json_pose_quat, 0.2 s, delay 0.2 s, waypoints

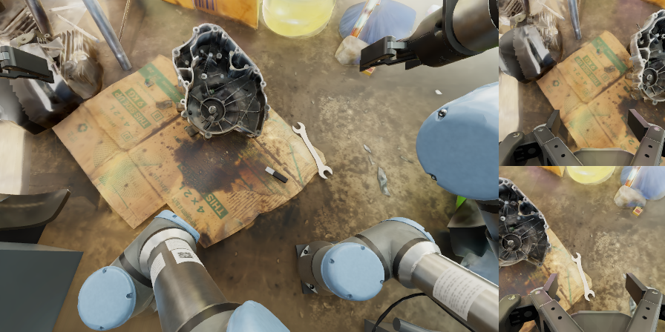R 374 -323 431, 49 0 -87, -1 -100 0, 88. L 376 338 435, 49 3 -87, 3 -100 -2, 88. Camera 54 -18 755, 37 -7 -93, -9 -100 3
{"right": {"position": [0.374, -0.323, 0.431], "rotation": [0.001, -0.967, 0.003, -0.255], "gripper": 0.088}, "left": {"position": [0.376, 0.338, 0.435], "rotation": [0.015, -0.967, -0.013, -0.253], "gripper": 0.088}}

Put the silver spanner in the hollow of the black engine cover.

{"right": {"position": [0.410, -0.311, 0.353], "rotation": [-0.008, -0.979, -0.032, -0.202]}}
